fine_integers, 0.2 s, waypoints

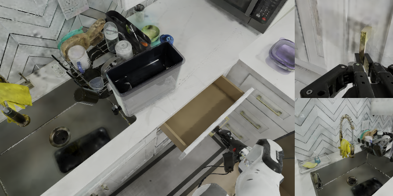R 626 -329 102, 70 54 -46, 31 36 88, 11. Camera 253 -13 1118, 44 7 -89, 16 -99 0
62575,-32901,10198,9279,21372,12334,1085

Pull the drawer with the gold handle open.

57766,-38964,9927,9188,21600,11796,0
